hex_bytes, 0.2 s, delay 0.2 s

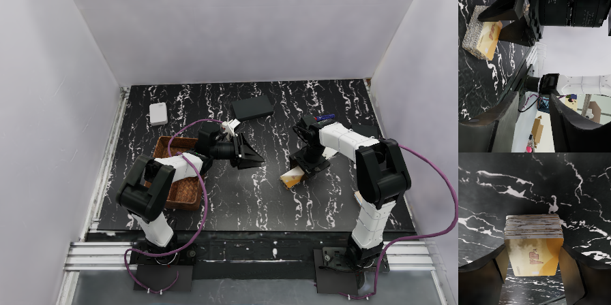R 233 934 465, 0 100 -1, 53 -1 -85, 54. L 74 813 455, 96 25 14, 26 -97 -5, 34. Camera 966, -2 86 51, 100 3 0

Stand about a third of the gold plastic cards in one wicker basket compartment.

8008087B68008008008E7800800800800800800A0F
